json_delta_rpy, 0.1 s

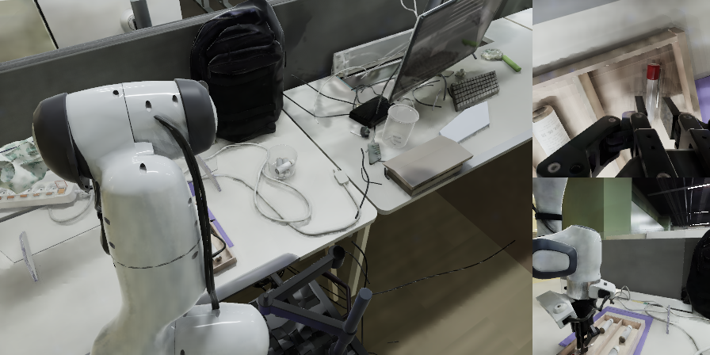R 352 -68 26, 2 8 -100, 29 95 9, 22. Camera -211 -25 981, 58 -33 -75, -50 -87 0

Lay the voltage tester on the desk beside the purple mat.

{"arm": {"position": {"x": -0.2, "y": -0.3, "z": 0.1}, "grip": 0.00}}
